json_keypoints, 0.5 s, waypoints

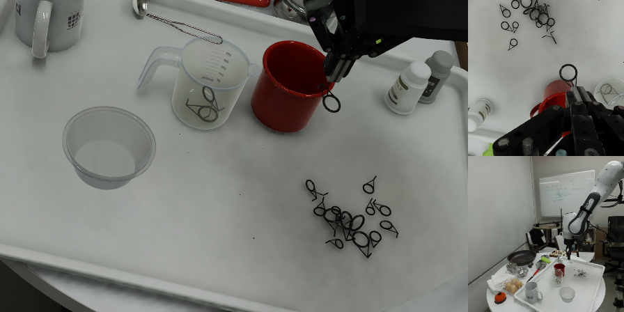R 513 10 168, 1 0 -100, -27 96 0, 2. Camera -93 177 705, 64 -11 -76, 14 -95 26
{"arm": {"points": [511.6, 9.5, 288.3, 515.9, -0.8, 168.3, 509.9, 20.4, 168.3]}}

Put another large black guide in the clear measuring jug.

{"arm": {"points": [552.1, 120.7, 292.8, 553.8, 111.0, 172.8, 550.7, 130.7, 172.8]}}
